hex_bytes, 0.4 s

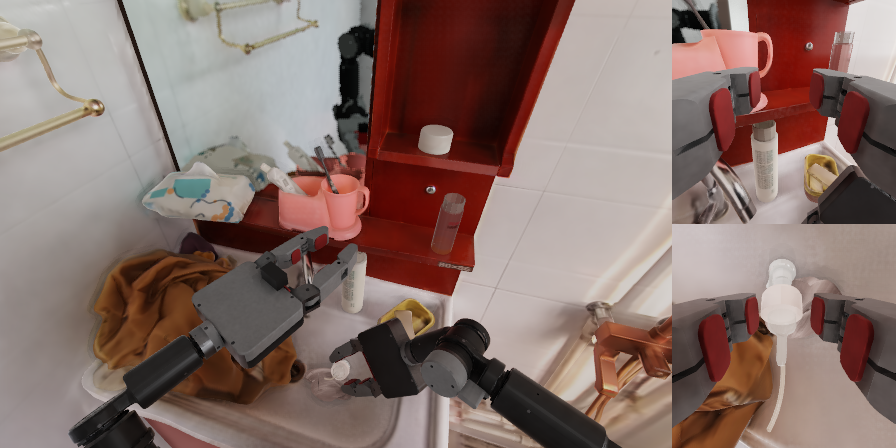R 20 820 405, -49 83 27, 39 48 -79, 61. L 6 417 454, 68 0 73, 73 4 -68, 60. Base. Camera 475, 0 63 78, 100 0 0

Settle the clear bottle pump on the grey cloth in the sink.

7CA8098797F97EE808CA980080080080080080064B800800800
